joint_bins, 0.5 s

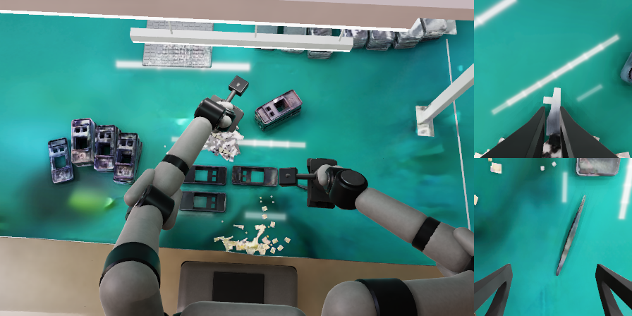R joints -45 67 -67 -130 -4 48 -55, 346 -167 112, -1 11 -99, 100 2 -1, 75. L joints -32 3 -31 -59 17 54 -10, 580 64 13, 38 -21 -90, -50 -87 0, 13. Camera 76 19 1169, 31 1 -95, 7 -100 1

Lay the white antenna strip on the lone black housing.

121 134 122 128 132 123 130 215 128 128 128 128 128 128 128 25
